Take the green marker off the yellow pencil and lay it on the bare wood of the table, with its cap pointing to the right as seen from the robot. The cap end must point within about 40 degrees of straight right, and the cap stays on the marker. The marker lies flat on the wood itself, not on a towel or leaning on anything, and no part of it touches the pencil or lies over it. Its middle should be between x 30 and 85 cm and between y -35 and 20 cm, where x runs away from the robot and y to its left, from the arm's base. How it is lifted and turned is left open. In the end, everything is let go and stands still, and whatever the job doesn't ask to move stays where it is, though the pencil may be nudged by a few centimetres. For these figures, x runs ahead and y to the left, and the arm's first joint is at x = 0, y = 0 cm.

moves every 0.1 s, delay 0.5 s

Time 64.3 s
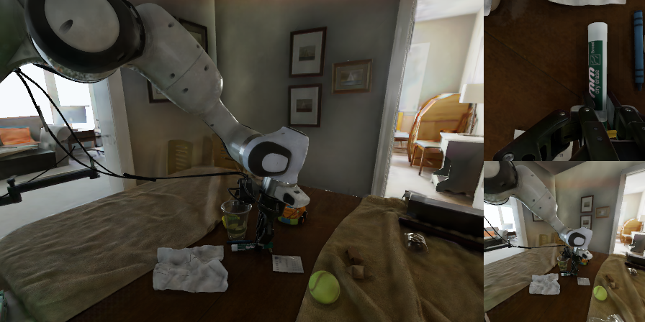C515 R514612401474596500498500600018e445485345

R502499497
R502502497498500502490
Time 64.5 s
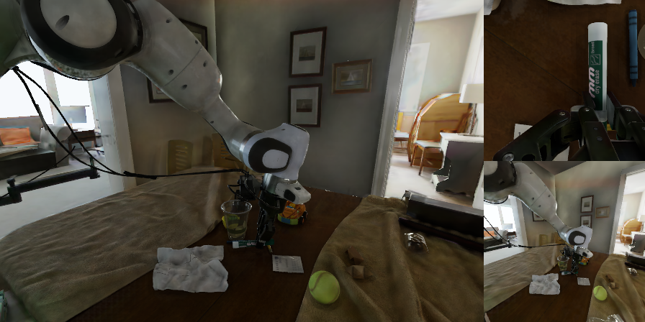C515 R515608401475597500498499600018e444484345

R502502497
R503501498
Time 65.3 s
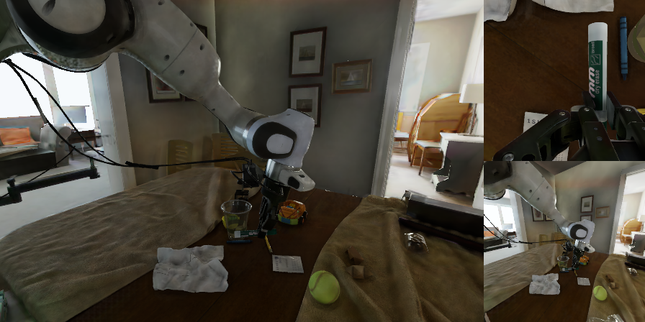C515 R516601400473596500498499600018e444482343

hold
hold
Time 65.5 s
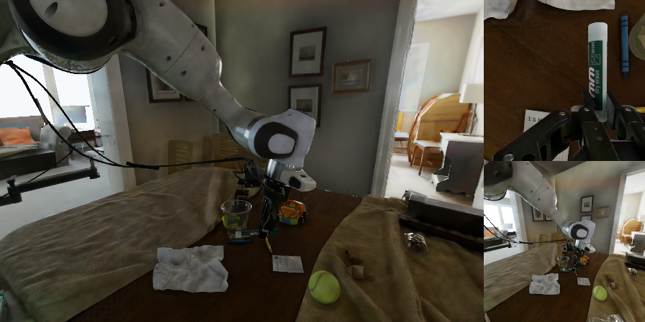C515 R517601400473596500498499600018e444482343

hold
hold
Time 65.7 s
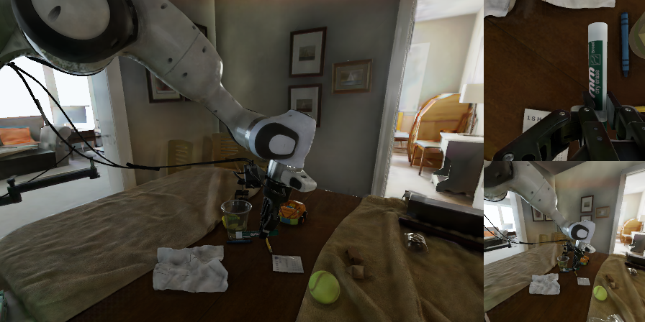C515 R517601400473596500497500600018e444483344

hold
hold
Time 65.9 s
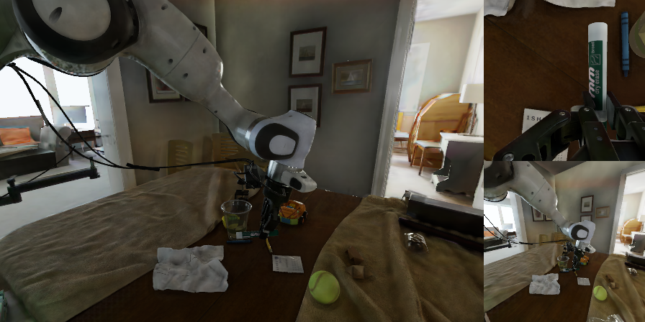C515 R517602401473596500498500600018e444483344

hold
R499499492500503500490
R499499483500506500490
R500499469500511500490
R499499458501515501490
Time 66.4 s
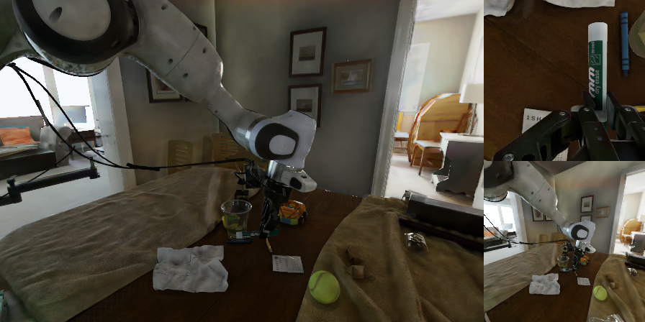C515 R517602401473596500498500600018e444483344

R498499453502519500490
R496499453503522500490
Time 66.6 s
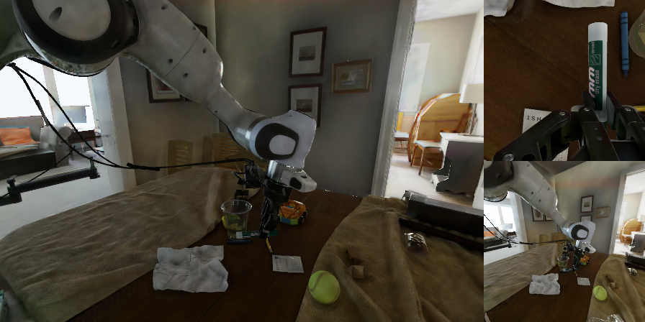C515 R517602401473596500498500600018e444483344

R494500454504527500490
R493501456504531500490
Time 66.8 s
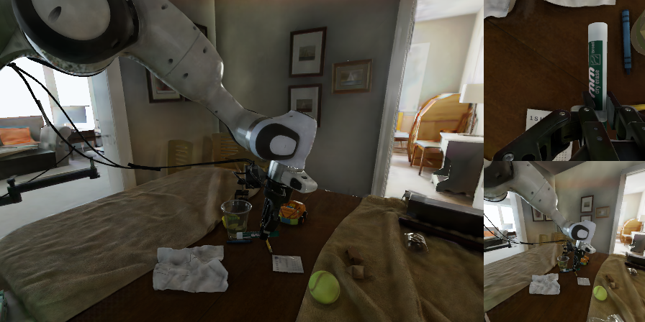C515 R517602399473596499501501600018e444483343

R492505459504537500490
R492508462504542500490
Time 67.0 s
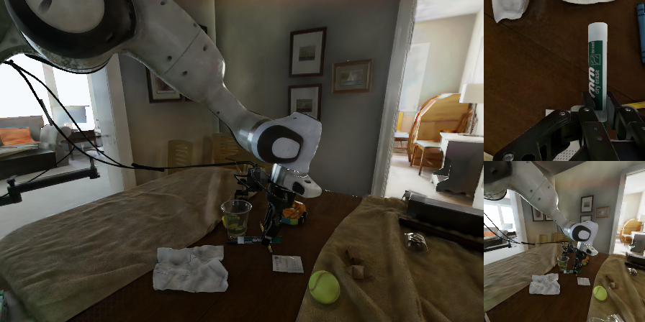C515 R518603392472596500508503600018e445481341

R492512472503542500490
R493514479503539500490
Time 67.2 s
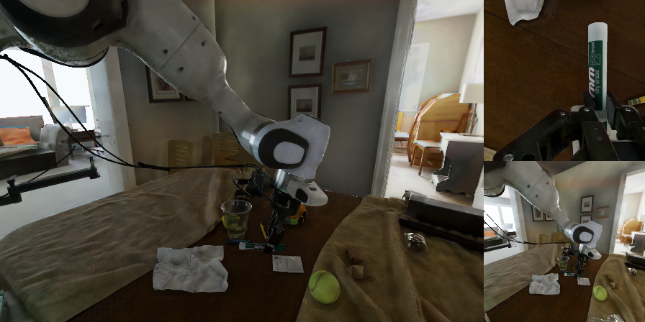C515 R519603383472596503522503598018e444478337

R494515489502527500490
R495516494502516499490
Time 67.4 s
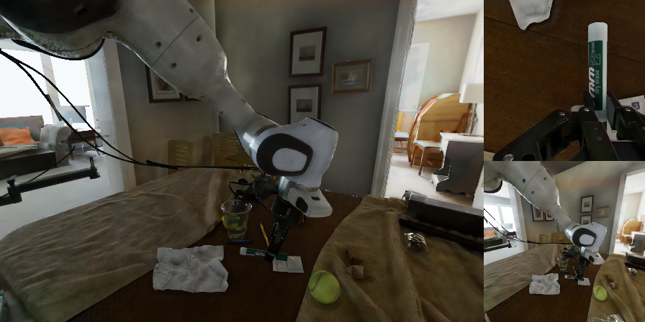C515 R520604378472596507534502594018e444476335

R497512498502508498490
R499511500502505498490
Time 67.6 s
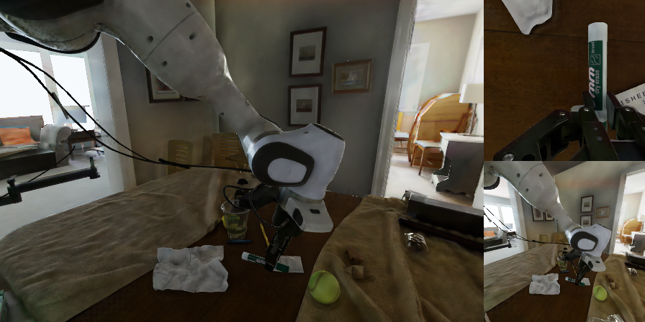C515 R519606373474595514553502585018e444474333

R500509501502504498490
R501508501502503498490
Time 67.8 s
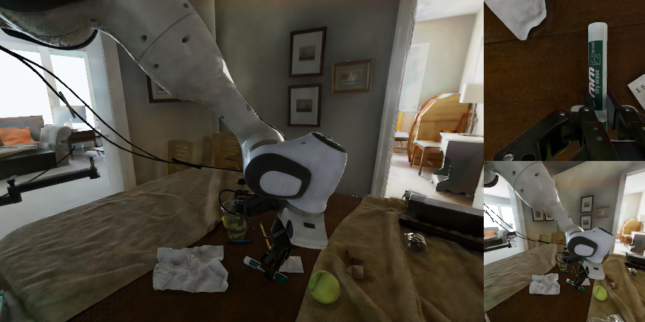C515 R519609369476595519567502574018e443474332

R502506501502503498490
R502504501502503498490
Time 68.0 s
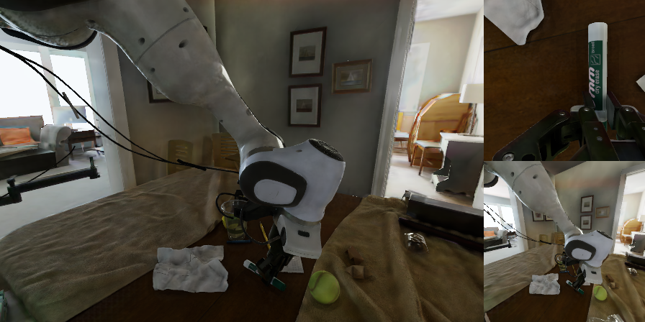C515 R518611368477595520572503569018e444474331

R502502502502502498534
R502501502502502498534
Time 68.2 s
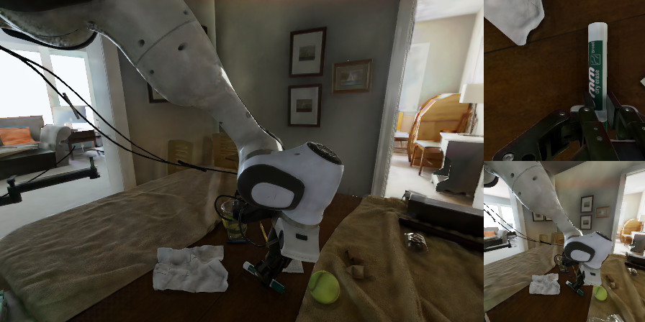C515 R517612368477595521573503568018e444474331

R503499501502502498533
R503497501502502498523
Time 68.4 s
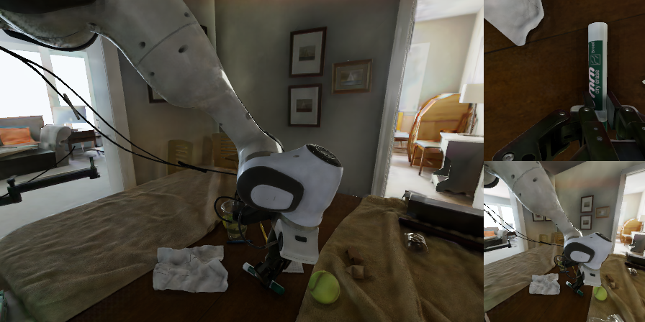C515 R517613368477595521573503568018e444474332

R504487499502502498514
R505476498502502498500
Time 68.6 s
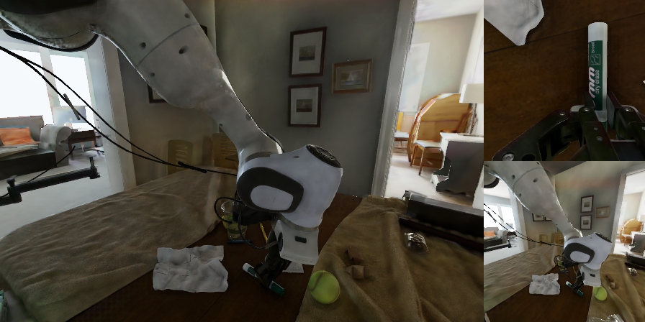C515 R517613368477595521573503568018e444474332

R507455495502502498500
R507438492
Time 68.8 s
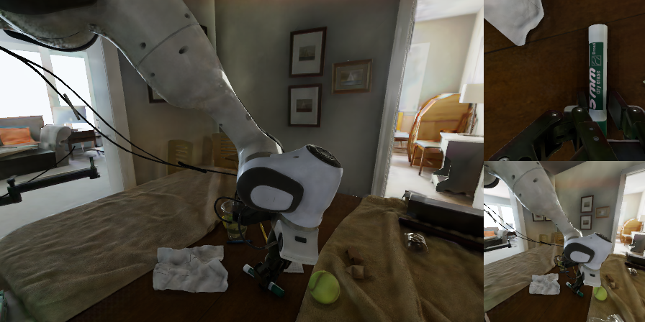C515 R517613368477595521573503568034e444474332

R506431490
R504432490
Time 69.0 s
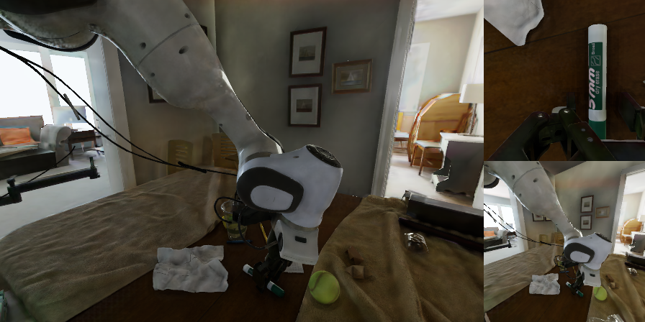C515 R517613368477595521573503568052e444474332

R500454492
R498475494
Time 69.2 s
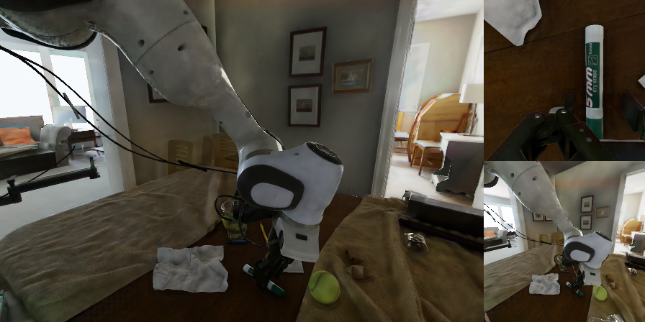C515 R518611368478595521573502568052e443473331

R496493496
R496502496
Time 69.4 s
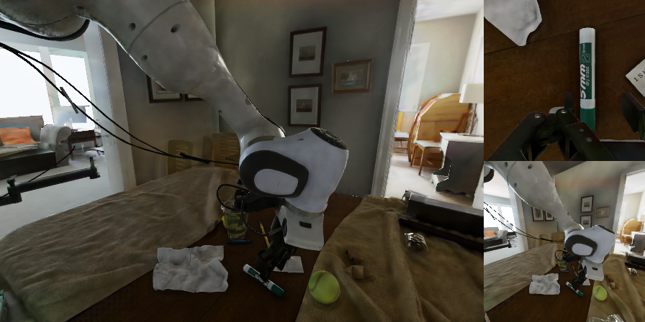C515 R520603368478595522574501567052e441470329

R496503496
R497502497
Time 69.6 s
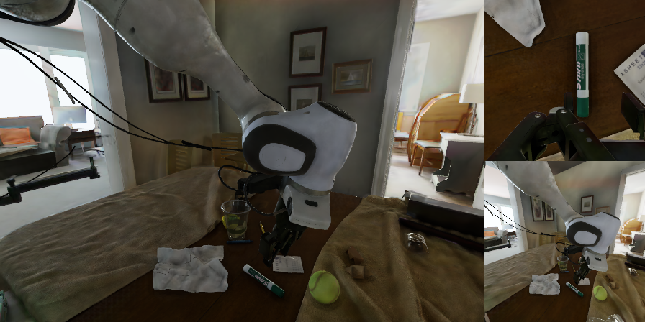C515 R521590366479595523574500567052e437465326

R498501497
R499500498
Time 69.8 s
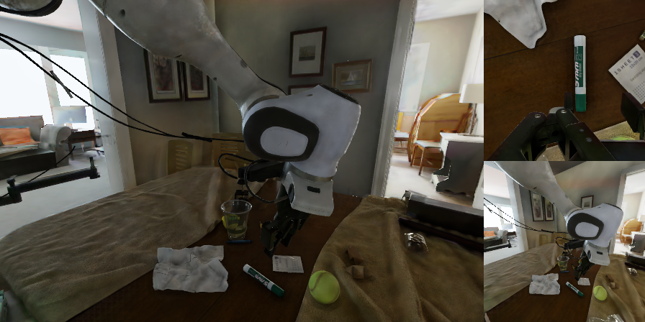C515 R522588366479595523574500567052e435464325

hold
hold
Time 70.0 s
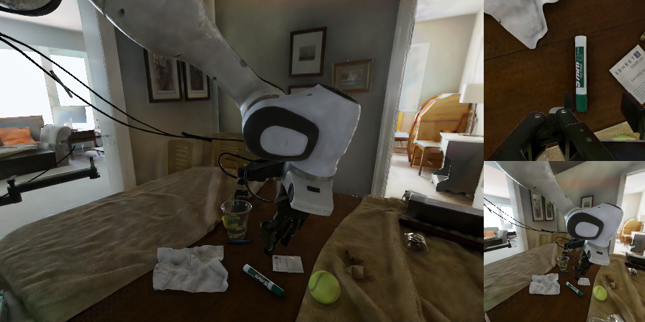C515 R521588366479595523574500567052e435464325

hold
hold
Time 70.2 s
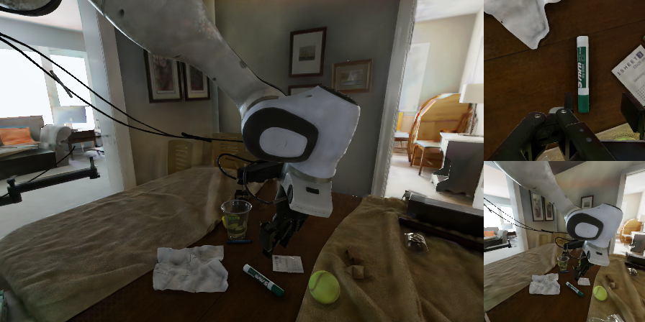C515 R521588366479595523574501567052e435464325

hold
hold
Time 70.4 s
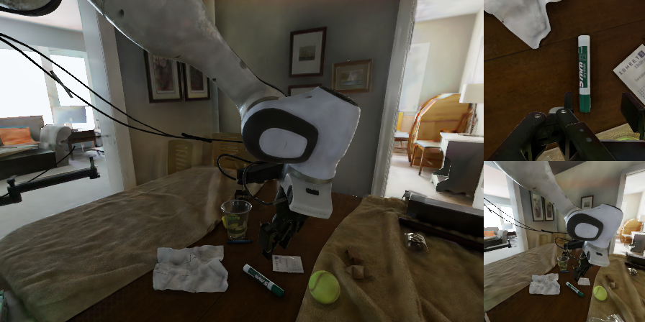C515 R520589365478595523574501567052e435464325

hold
hold
